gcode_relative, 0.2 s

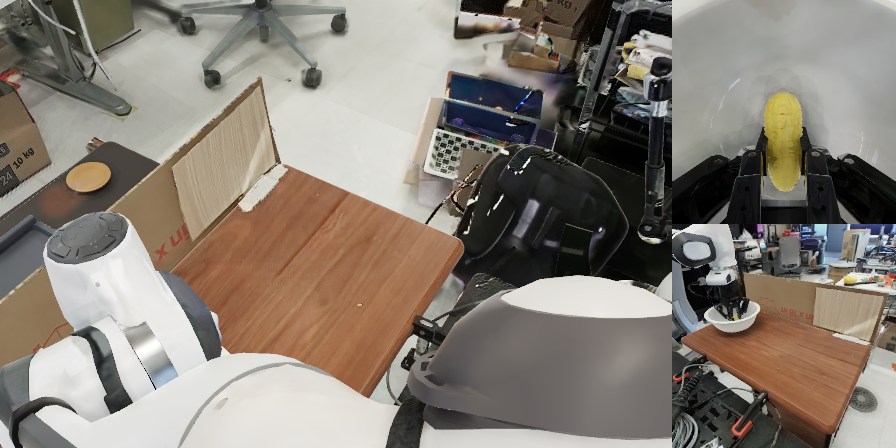R 540 202 18, 0 -1 -100, -98 21 0, 27. Camera 151 407 790, 38 -56 -73, -83 -56 0

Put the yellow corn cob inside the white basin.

G91 G1 X1.2 Y-0.1 Z-0.3 A0.0 B0.0 C0.0 S46.1
